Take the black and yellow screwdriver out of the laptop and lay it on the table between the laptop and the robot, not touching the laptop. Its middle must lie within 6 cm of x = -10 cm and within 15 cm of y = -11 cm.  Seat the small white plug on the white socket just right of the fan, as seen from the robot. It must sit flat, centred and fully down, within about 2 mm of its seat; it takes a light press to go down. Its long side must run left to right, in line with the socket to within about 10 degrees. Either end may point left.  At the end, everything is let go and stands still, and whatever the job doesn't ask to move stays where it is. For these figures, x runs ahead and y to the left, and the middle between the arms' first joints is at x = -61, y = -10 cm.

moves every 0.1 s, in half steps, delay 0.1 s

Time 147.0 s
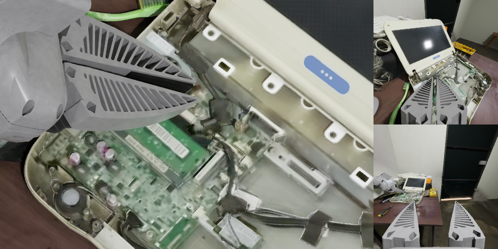C568 R513648217557534575580497440118e398610099 L500691333573568510518495402007e427581258

L501502504500502508500
L498502502501502506500
L498504502501502508500
L498504502500502510500
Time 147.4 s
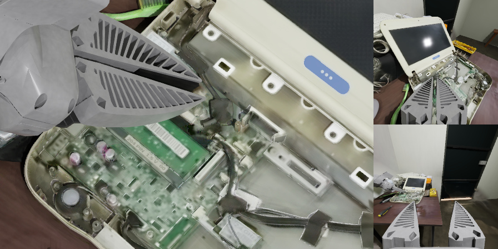C568 R513648217557534575580497440118e398610099 L501691333570571509517495402007e427580258

L501502504500502510500
L499502504501502506500
L497502505501500506500
L497504505502500510500
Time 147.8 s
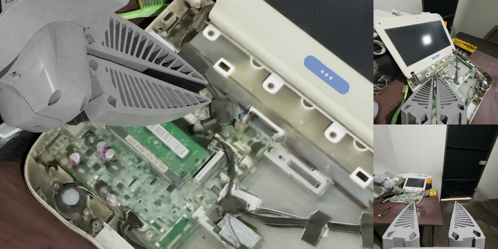C568 R513648217557534575580497440118e398610099 L502691333567574508516496401007e427580258

L501502504500502510500
L500500502499502506500
L494502503
L492504501
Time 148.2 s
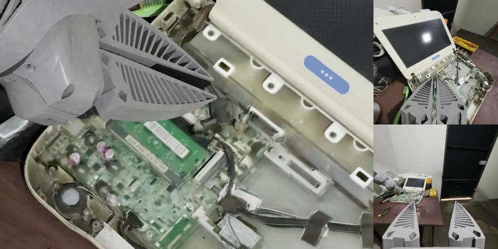C568 R513648217557534575580497440118e398610099 L503691334564576508516497401007e427579258

L492504501
L492504501
L494504501
L496502501
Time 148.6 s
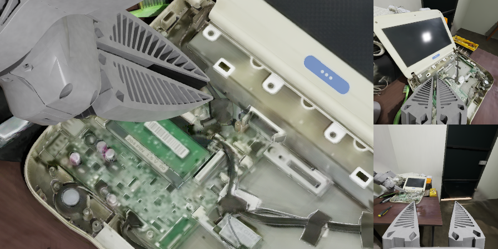C568 R513648217557534575580497440118e398610099 L502691334564577507516497401007e427579258

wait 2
L498504500
L500504500
L500504500
L498506500
L498508500
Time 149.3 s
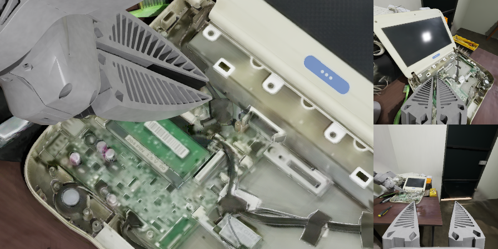C568 R513648217557534575580497440118e398610099 L502692334563577507515497401007e427579258

L500506500
L500504502
L498506502
L498506502
